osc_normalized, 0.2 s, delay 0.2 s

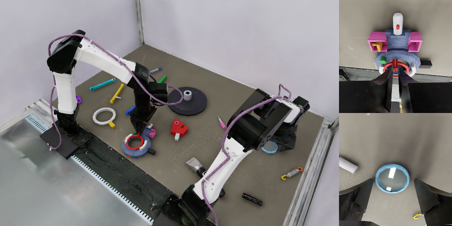R 442 -402 17, 36 8 -93, 25 -97 1, 87. L 156 47 55, -1 3 -100, 18 -98 -3, 10. Camera -230 -399 776, 54 42 -73, 60 -80 -1

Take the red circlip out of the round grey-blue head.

[0.000, 0.000, 0.000, 0.000, 0.000, 0.000, -1.00, 0.001, -0.003, 0.002, 0.000, 0.000, 0.000, 1.00]
